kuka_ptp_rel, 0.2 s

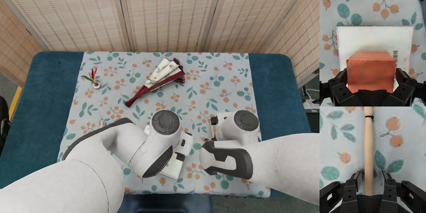R joints 1 10 1 -157 -2 167 -45, 390 -236 20, -1 0 -100, 7 -100 0, 38. L joints -21 3 -15 -149 1 152 27, 357 -8 94, 0 -1 -100, -95 32 0, 85. Camera 205 1 864, 40 2 -92, 2 -100 -1

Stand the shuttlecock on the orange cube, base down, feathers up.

R: PTP_REL {A1 -0.16, A2 -1.86, A3 0.25, A4 -0.31, A5 0.34, A6 -1.58, A7 -0.18}
L: PTP_REL {A1 0.00, A2 -1.30, A3 -0.12, A4 0.03, A5 -0.76, A6 -1.32, A7 0.54}
